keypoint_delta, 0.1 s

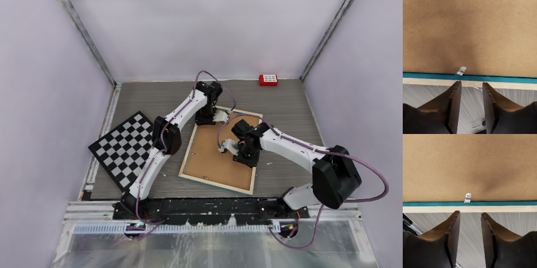R 198 800 307, -7 100 2, 27 0 96, 27. L -25 814 537, 4 100 3, -22 3 -98, 26. Camera 856, -2 87 50, 100 2 0

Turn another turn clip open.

R500500500499500496501500505 L502487502512500500517496508
